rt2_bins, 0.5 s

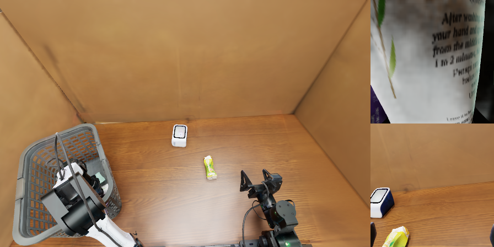R 245 -232 206, 100 9 -2, 9 -98 -18, 100. L 255 481 48, -2 -3 -100, 83 56 -3, 40. Camera -40 59 851, 67 -2 -74, -5 -100 -2

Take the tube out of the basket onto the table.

0 128 128 128 128 128 128 1 128 134 215 155 118 87 166
